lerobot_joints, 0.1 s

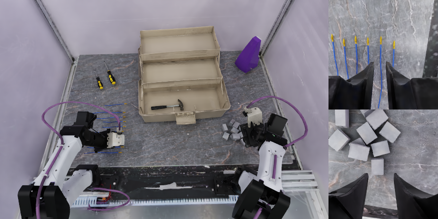R joints -28 51 28 -35 -21 -41, 201 -366 72, 60 9 -80, 30 -95 12, 42. L joints 1 52 30 -56 34 86, 157 240 69, 18 -56 -81, -98 -7 -17, 17. Camera -166 -18 943, 50 3 -86, 2 -100 -2
{"right_j1.pos": -28.3, "right_j2.pos": 51.2, "right_j3.pos": 28.2, "right_j4.pos": -35.5, "right_j5.pos": -20.8, "right_j6.pos": -41.4, "right_grip.pos": 47, "left_j1.pos": 0.8, "left_j2.pos": 52.3, "left_j3.pos": 30.2, "left_j4.pos": -55.7, "left_j5.pos": 33.7, "left_j6.pos": 86.2, "left_grip.pos": 19}

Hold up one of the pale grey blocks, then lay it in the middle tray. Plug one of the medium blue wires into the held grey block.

{"right_j1.pos": -28.3, "right_j2.pos": 51.2, "right_j3.pos": 28.2, "right_j4.pos": -35.5, "right_j5.pos": -20.8, "right_j6.pos": -41.4, "right_grip.pos": 46, "left_j1.pos": 2.5, "left_j2.pos": 52.9, "left_j3.pos": 28.9, "left_j4.pos": -58.5, "left_j5.pos": 34.6, "left_j6.pos": 89.9, "left_grip.pos": 17}
